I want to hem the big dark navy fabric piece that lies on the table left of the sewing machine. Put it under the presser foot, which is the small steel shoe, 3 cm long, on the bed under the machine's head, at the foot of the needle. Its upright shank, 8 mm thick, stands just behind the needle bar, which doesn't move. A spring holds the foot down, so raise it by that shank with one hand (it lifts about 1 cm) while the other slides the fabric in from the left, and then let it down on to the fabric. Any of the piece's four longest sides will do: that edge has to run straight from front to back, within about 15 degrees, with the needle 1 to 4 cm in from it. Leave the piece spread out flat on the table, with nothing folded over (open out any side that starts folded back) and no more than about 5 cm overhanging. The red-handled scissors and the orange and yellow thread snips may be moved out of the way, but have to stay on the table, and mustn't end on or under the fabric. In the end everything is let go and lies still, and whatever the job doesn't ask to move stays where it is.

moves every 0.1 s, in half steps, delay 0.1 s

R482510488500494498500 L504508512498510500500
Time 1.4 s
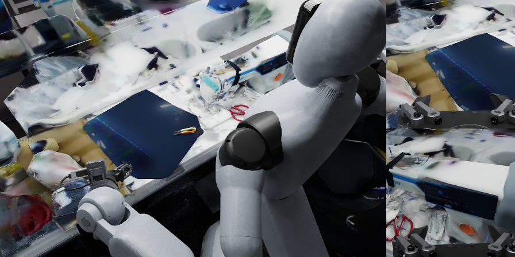C551 R618702503431558542555504584090e697670388 L435701378481560577597501523090e520667266

R462520476500488496500 L508518526498518502500
R426538454498478492491e516450520 L514536548496534504500e422452504
R400552438498472488491e522436538 L522550566492548504500e386444514
R388564424496466486487 L524562570488554502500
R386562424498466488492 L522558572490554502500
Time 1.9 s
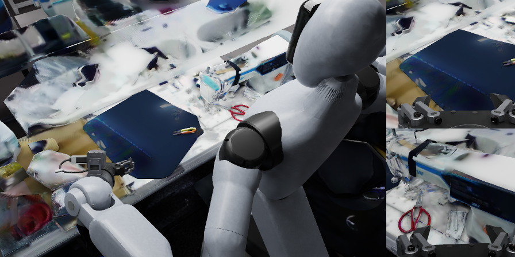C551 R602710494429563531541501591082e699663395 L439708390502563578600506493090e503659269

R386558424498466490489 L520558572492554504500
R386558422496466490493e508456624 L520558572492554504500
R386554422498466488489e498452650 L518560572490552504500
R388554416496464486492 L518558572490552504500
R388546416496470486491 L518558570490554504500
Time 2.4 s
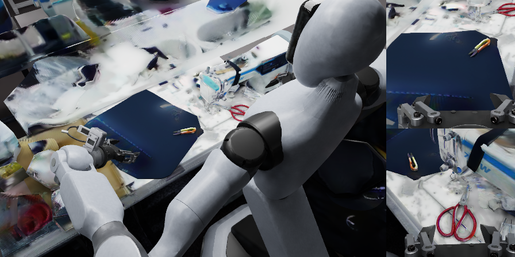C551 R573725476431571509512499599066e699654425 L446722410536569563583508445090e469652289

R388542418500474484495 L516560570490554506500
R388534412500478482495 L514560570490554506500
R390530412500482480500 L516560570490554504500
R392524412502484478500 L514560572490552506500
R390522412504484478500 L512560572490552506500
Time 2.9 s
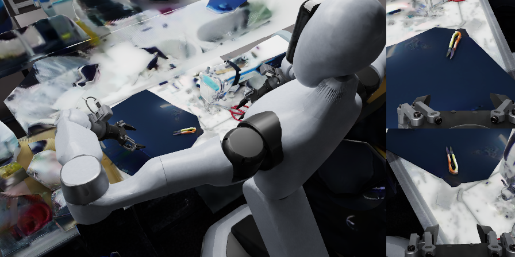C551 R544734455443582497495500600058e670644474 L452736430558574533544506410090e445646328

R386518416504482482495 L512558572492552506500
R384516418502484482495e246452560 L510558572492550506500
R380520442504486478494e250436518 L506542554494536504500
R374522472508486478500 L502528540496522504500e518508594
R388520522508496478500 L492514516498508504500e510494546
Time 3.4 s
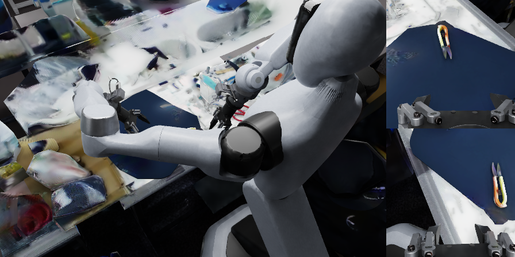C551 R516740435462592492481501598052e609633494 L457748446563578502503501400090e443650368

R408518558506504478500e382452460 L494504504
R426518586506506480500e398416446 L492498498
R436516600508506482500
R456512584508506486495
R470508558506504490495e446458454
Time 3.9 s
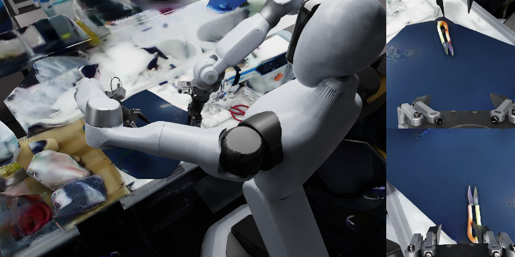C551 R496745448480598495482501598050e579621484 L457749447562579500500500400090e444649373

R486504530504502496500e470476472 Le502490508
R492500516 Le502490508
hold
hold
hold
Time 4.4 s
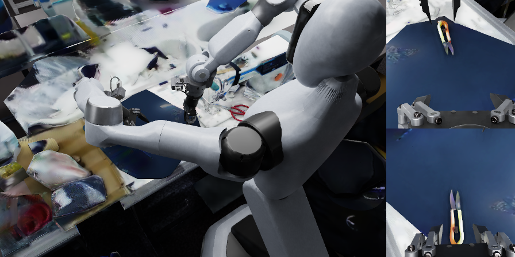C551 R493746454482598497484500599046e573616479 L456749447561579500500500400090e444648373

hold
hold
hold
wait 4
R500508500 L500508500
R500514498500498500500 L500514500
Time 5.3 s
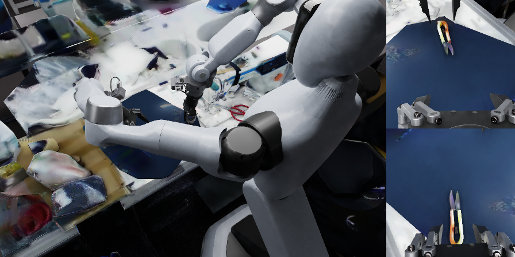C551 R493746454482598498484499599046e573616479 L456749447561579501500500400090e444648374

R498532498500496498494 L502530498
R496546496498494498494e474522494 L500542496
R498544496e478520494 L500540494
R500532502 L498534496
R500520500 L500526498
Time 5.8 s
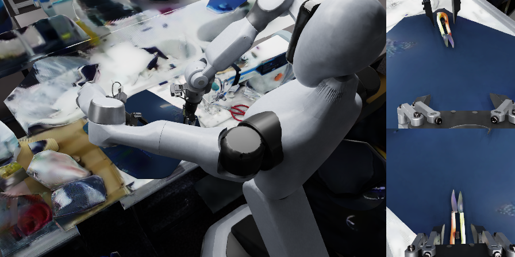C551 R493754453483599497480500598041e569620478 L457756447561579501500501400090e445651376

R500514500 L500524496
R500506502500500500460 L500516496
R500502500500500500460 L500512496e504498512
R500502500500500500472 L500510496e504496510
R500502500500500500484 L498508494
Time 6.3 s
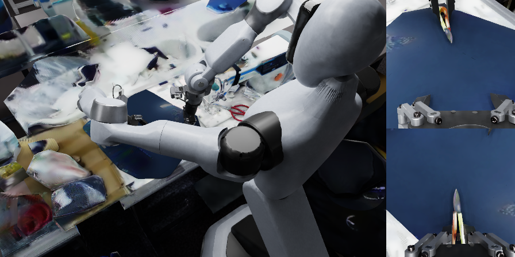C551 R493756453483599497480500598017e568622478 L457759448562579501501501400090e445653378

R500502500500500500484 L498506494
R500500500500500500484 L498506494
L498506494
L498506494
L498506494
L498506494
L498506494
L498506494
L498506494
L498506494
L498506494
R500488496 L498506494
R502474494 L498506494
R508450482 L504506492498496500500
R516434470 L508506490498492500500
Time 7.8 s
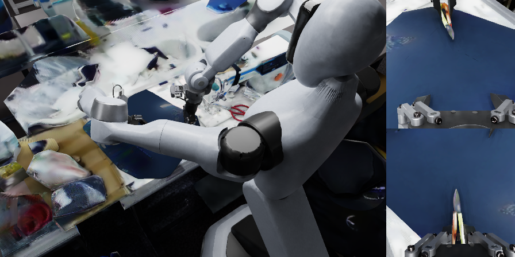C551 R493753452483599497481500598017e569619478 L457760448562579501501501400090e445652377

R540450438500498504490 L518506484498484500500
R562474412500498506490 L528506478498478498500
R594492416498500502490 L536506474498476498500
R608492440498502502490 L536506476496476498500
R618494496498510502490e588490536 L534504480496476498500
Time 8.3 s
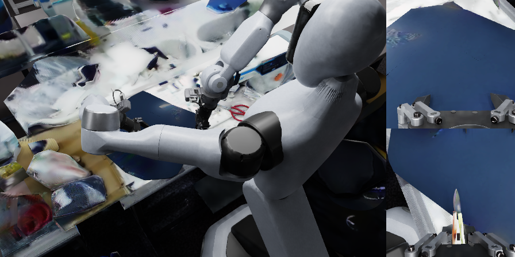C551 R507744437479598497482499598017e578610478 L460760446560579514521502402090e442648366

R622498538498514500490e614494544 L530504484498476498500
R616500562498516500490 L526504488498476500500
R612498566500516502490 L524504492498474500500
R610496570500518502490 L524504498498474498500
R612498566498516500490e626474492 L522504500498474498500
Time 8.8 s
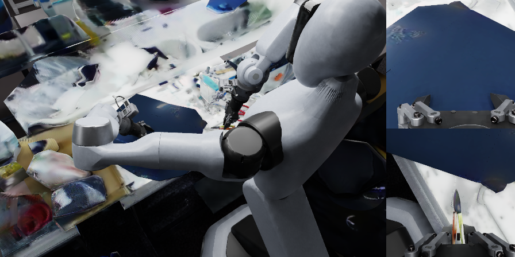C551 R535743450477597500495499600017e607607485 L465760446555579528545501410090e441646354

R608500572498516500490e624476480 L518504504498474498500
R606500578500518502490 L516504506498474498500
R594504574498534498490 L514504508498474500500
R582508566496548494490e568490474 L514504512498474500500
R566508570498552494490e540486478 L512504512498474500500
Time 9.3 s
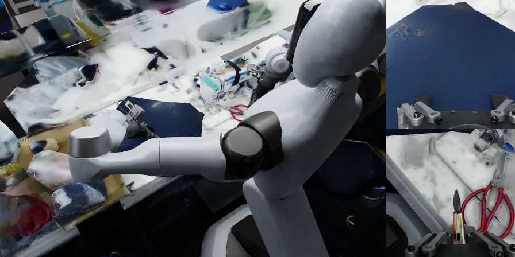C551 R561744468477597503517501598017e637605481 L468760450546579541566501425090e441645346

R560510576500554494490 L508504512498474498500
R554514572498556494490 L506504512498474498500
R548518566498556494490 L504506512498474500500
R532534550500532498490 L502506512500472500500
R518550532500508500490 L502506512498472500500
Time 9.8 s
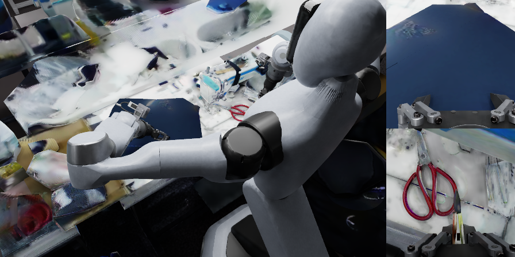C551 R575748485486598511560500580017e644605479 L468760455534578552583501444090e441646343

R512550514e480524522 L500506510498474498500
R504540508 L500506512498476498500
R502526502 L500506506498482500500
R500516498 L502506502498488500500
R498506500500500500520 L504506498498494500500
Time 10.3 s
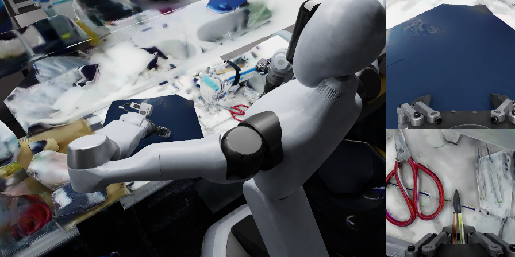C551 R577758489487598511562500578017e641611483 L467760459523578558593501463090e441648342

R498500500500500500520 L504506494
R498498500500500500517 L504506494
R498500500500500500506 L504506494
L504506494
L502504494
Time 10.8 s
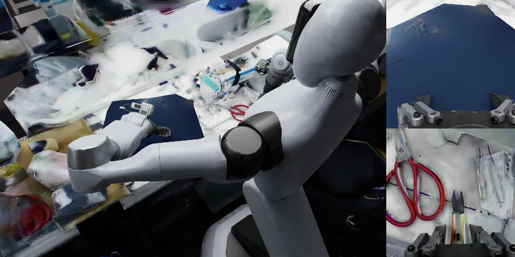C551 R577758489487598511562500579036e641611483 L467760459522579558593501464090e441648342

L502504494
L502504494
L502504496
L502504496
L502504496
L502504496
L502504496
L502504496
L500504496
L500504496
L502504496
L502504496
L500504496
L500504496
L502504496
R502488498 L502504498500498498500
R502476496 L502506498500496498500
R502454488 L502508498498490500500
R500440482 L502508498498484500500
R488450478512494522500 L502508496498482500500
R482468474524488542500 L502508494498482500500
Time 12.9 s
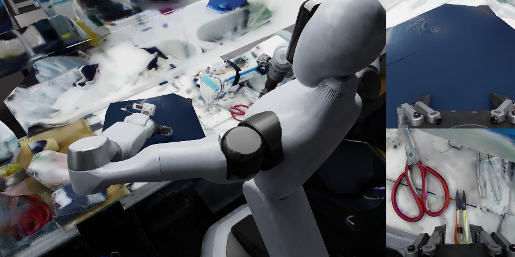C551 R576748487483598514561499579036e646607478 L467760460517578560596500473090e442649341

R484482450522488546500 L502508492498482500500
R476482448522488544500 L502508492498482500500e500496506
R474486450522488544500 L502508494498482500500e498494510
R474490452524490544500e552562484 L502508494498482500500
R474496460522490544500e554588488 L502508494498482500500
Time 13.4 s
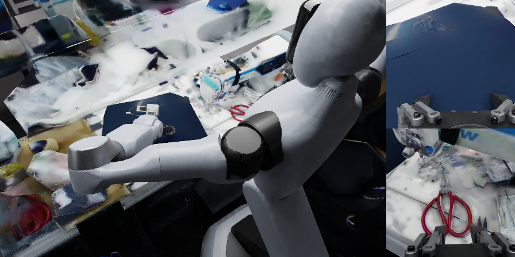C551 R568742480442575532550501587036e672620467 L467760460506578562599500490090e441649342

R472502464520488544500 L502508494498482500500
R456512482520504532496 L504508496498482498500
R438520490514518524500 L504508496498482498500e498496520
R414510508512528522500 L502508496498486500500e498492522
R408520522510532518500e474770330 L502508494498492500500
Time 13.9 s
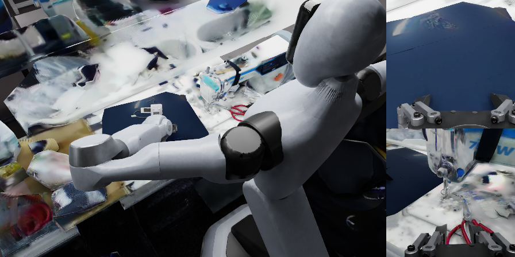C551 R555743474424547545550498587033e690664447 L467760460496578562600500506090e441650344

R398518520506528518500 L502508492
R402526518506526514500 L500508492
R404526518508524512500 L500508494
R406530514506524510500 L500508494e500490510
R430524510504518508500e404580454 L500508494e500488512
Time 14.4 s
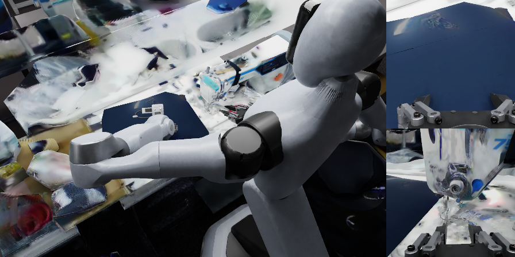C551 R531748480433532567571500570033e673714419 L467760460495578563600500508090e441649345

R450518504502510506500e434548466 L500508492
R478510504 L500508492
R490502500 L500508494
R496498500 L500508494
R496496500 L500508492
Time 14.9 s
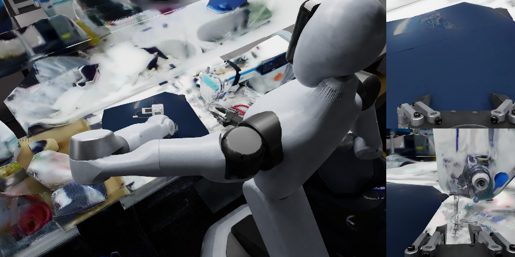C551 R523752481437529572576501565033e660724413 L467760460495578563600500508090e441648346

R496496500 L500508492
R496496500 L500508494
R498498498 L500508494
L500508492
L500508492
L500508494
L500508494
L500508492
L500508492
R496500504500502500500 L500508494
R492502508500504500500 L500508494
R486508516500510498494 L500508492
R480514524500514498494 L500508492
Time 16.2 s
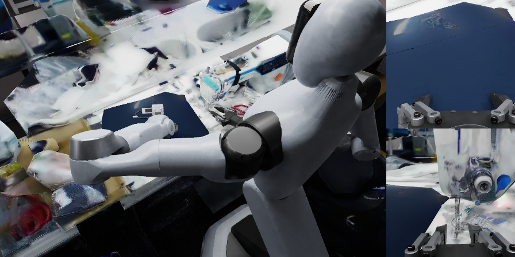C551 R521751482439529574577501563032e657726412 L467760460495578563600500508090e441648346

R476514524500510500494 L500508494
R480514526500506500500 L500508494
R484512526 L500508492
R484510528 L500508492
R488508522 L500508494
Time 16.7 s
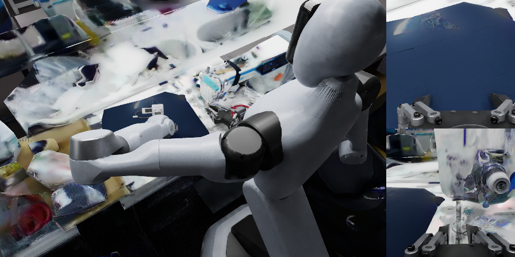C551 R516754488444529578581501558025e648730411 L467760460495578563600500508090e441648346

R492506516 L500508494
R498504508500500498475 L500508492
R500502504500500498475 L500508492
R500500504500500500485 L500508494
R498500502500500500493 L500508494
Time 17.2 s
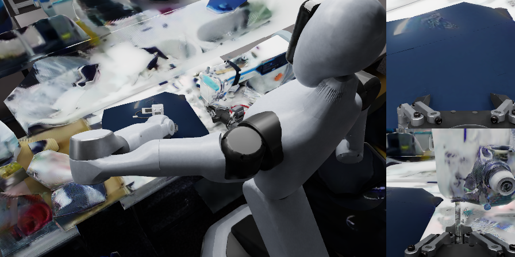C551 R515755490445529578582501558008e646731413 L467760460495578563600500508090e441648346

R498500502500500500493 L500508492
R498500502500500500493 L500508492
L500508494
L500508494
L500508492
L500508492
L500508494
L500508494
L500508492
L500508492
L500508494
L500508494
L500508492
L500508492
L500508494
L500508494
L500508492
R498494502 L500508492
R498486502 L500508494
R498480502 L500508494
R498474502 L500508492
R498470502 L500508492
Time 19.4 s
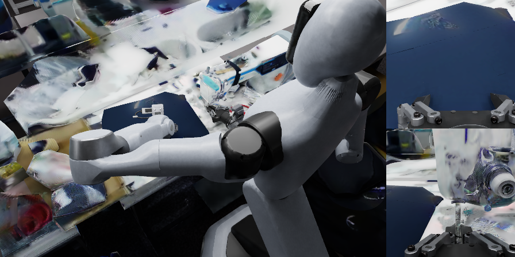C551 R515755490445531577581500558008e646731413 L467760460495578563600500508090e441648346

R498464502 L500508494
R498464502e504498516 L500508494
R498466502e504498516 L500508492
R498472502 L500508492
R498476502 L500508494
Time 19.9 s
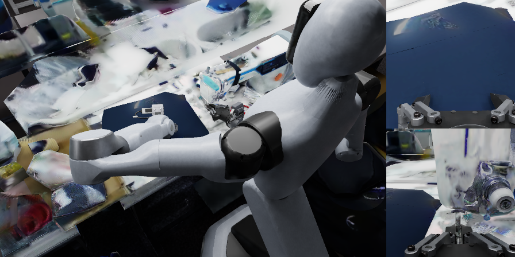C551 R515752490445531577581500558008e646731415 L467760460495578563600500508090e441648347

R498478502 L500508494
R498478502 L500508492
R498478502 L500508492
R498478502 L500508494
R498478502 L500508494
R498478502 L500508492
R498478502 L500508492
R498478502 L500508494
R498478502 L500508494
R498478502 L500508492
R498478502 L500508492
R498478502 L508508498498496500500
R498478502 L516508504498494500500
R498478502 L534508514498490498500
R498478502 L546508522496486498500
R498478502 L556510524496488498500
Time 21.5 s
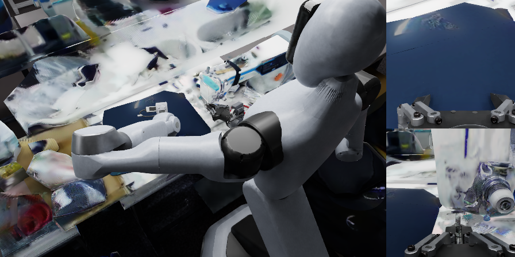C551 R515752490445531577581500558008e646731415 L470760463489578562599501516090e441649352

R498478502 L556510522498490498500
R498478502 L548510518498494498500e508502562
R498478502 L544510514e508494556
R498478502 L536510512498498498500
R498478502 L532510512
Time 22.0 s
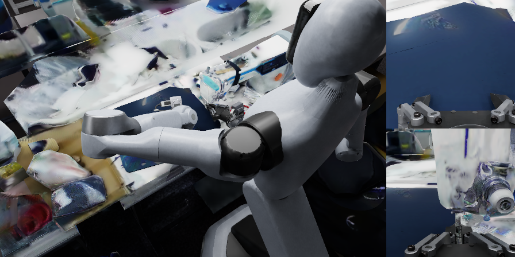C551 R515752490445531577581500558008e646731415 L481760470486578561597501522090e443651367

R498478502 L526510508498498498500
R498478502 L520510502e508492532
R498478502 L512510496e506490524
R498478502 L506510494
R498478502 L502508492
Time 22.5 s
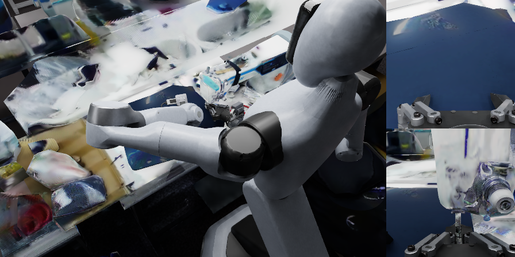C551 R515752490445531577581500558008e646731415 L485760473485578561597500524090e444650373

R498478502 L502508492
R498478502 L502508492
R498478502 L502508492
R498478502 L502508492
R498478502 L502508492
R498478502 L502508492
R498478502 L502508492
R498478502 L502508492
R498478502 L502508492
R498478502 L502508492
R498480502 L502508492
R498482502 L502508492
R498490502 L502508492
R498498502 L502508492
R498504502 L502508492e504488514
R498504502 L502508492e504486516
R498498502 L502508492
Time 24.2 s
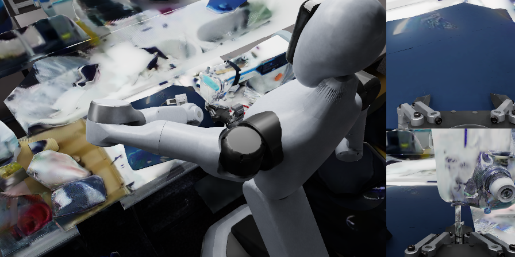C551 R515755490445531578582501558008e646731415 L485760473485578561597500523090e444649374

R498500502 L502508492
R498498502502500502516 L502508492
R498498502502500502516e502498512 L502508492
R500500502500500500514e502498512 L502508492
R502502502500500498505 L502508492
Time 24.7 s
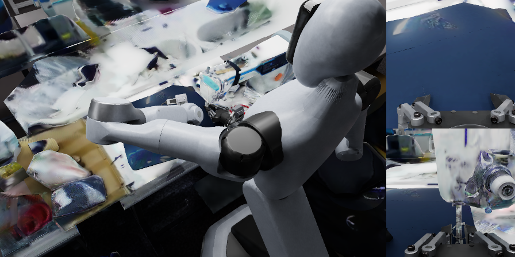C551 R514754490444529578582501558021e646731415 L485760473485578561597500523090e444648375

L502508492
L502508492
L502508492
L502508492
L500498490
L500488488
R506496490500498500500 L494466482
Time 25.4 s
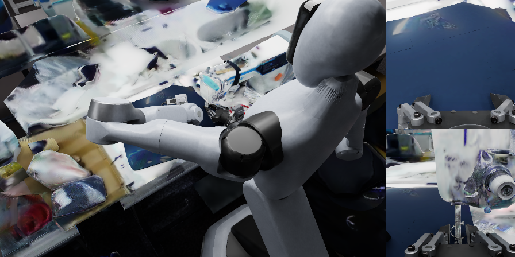C551 R515754490445529578582501558024e647730416 L485760472486578561597500523090e444647373

R514492482500496500500 L488446484
R528486462500492500500 L472426480502512500500
R538480448500490500500 L460420470504526500500
R548472444498486500500 L440420460506532502500
R554464448496484500500 L442426454504536502500
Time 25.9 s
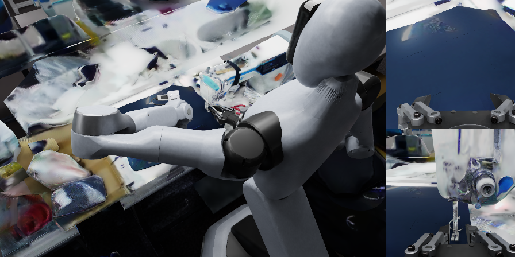C551 R521751483440529575578500562024e657725416 L481747462496580560600499508090e442639355

R568452458496484498500e598430500 L436426454504534502500
R576446462494482496500e606412508 L436424458504534500500
R580444464494480494500 L446440474504522500500
R576442466494480494500 L456454490506512502500
R554454476496486496500 L478472500506506502500
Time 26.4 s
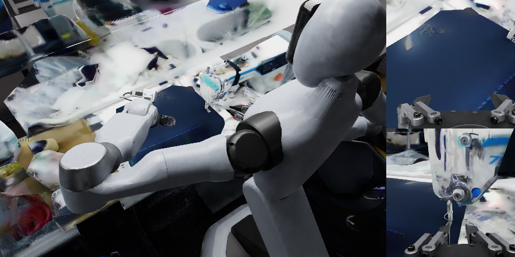C551 R540740472430536562567500575024e681704420 L470734450515580558597499477090e446636325

R534468482498490498500 L484482508
R516486490 L494488510e500486504
R506496498e508490492 L494488510e500486506
Re502502488 L494486510
L496486512
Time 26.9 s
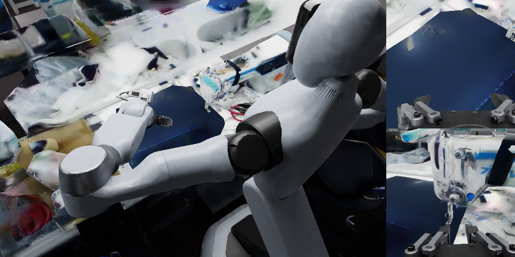C551 R546734469427537557562501579024e691689425 L468733449515579559597499476090e447635322

L496492508
L498496504
L498496502
hold
hold
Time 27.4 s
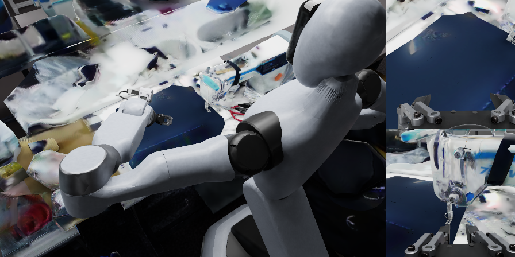C551 R546734469427537557562501579024e691689425 L468731450515579560597500476090e447635322

hold
hold
hold
hold
hold
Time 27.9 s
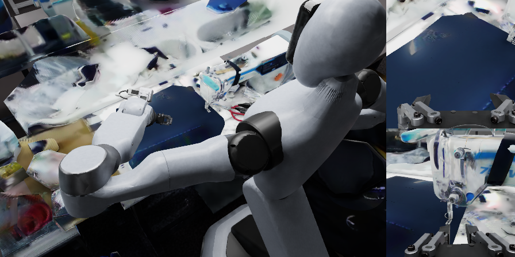C551 R546734469427537557562501579024e691689424 L467731450515579560597500476090e447634322

hold
hold
hold
hold
hold
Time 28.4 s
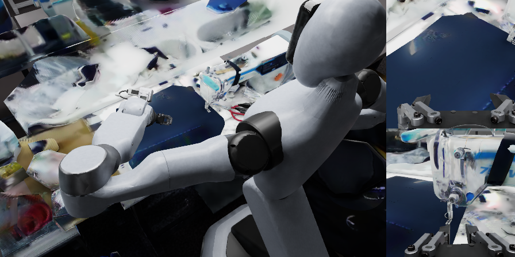C551 R546734469427537557562501579024e691689424 L467731450514579560597500476090e447634322

hold
hold
hold
hold
hold
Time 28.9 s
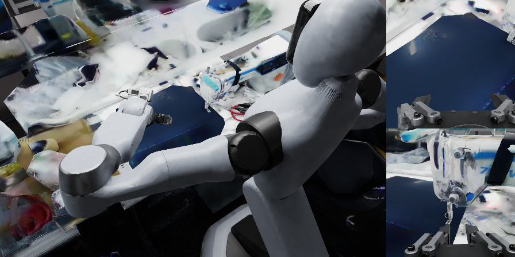C551 R546734469427537557562501579024e691689424 L467731450514579560597500476090e447634322

done
